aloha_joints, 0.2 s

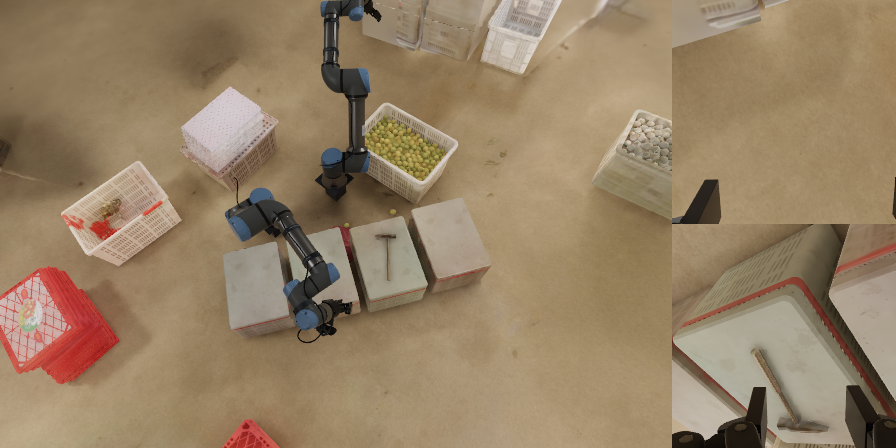R joints -102 -129 -50 -98 127 47, 730 -170 450, -11 60 -79, -77 -56 -32, 43. L joints 41 -126 -34 -87 70 41, -530 865 610, -9 49 -87, 99 15 -1, 87. Camera 1175 -363 2165, -41 19 -89, 54 84 -7
[0.720, -2.205, -0.596, -1.519, 1.221, 0.718, 1.00, -1.777, -2.245, -0.873, -1.709, 2.216, 0.819, 0.49]

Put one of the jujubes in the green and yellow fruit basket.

[0.720, -2.205, -0.596, -1.519, 1.221, 0.718, 1.00, -1.883, -2.125, -0.984, -1.610, 2.215, 0.817, 0.49]
